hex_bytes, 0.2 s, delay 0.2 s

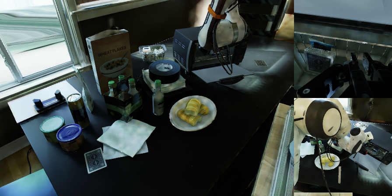R 313 416 969, 4 83 55, -94 22 -27, 17. Camera 545, -3 59 80, 100 4 0

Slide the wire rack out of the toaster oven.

7FD803803800800800CEA
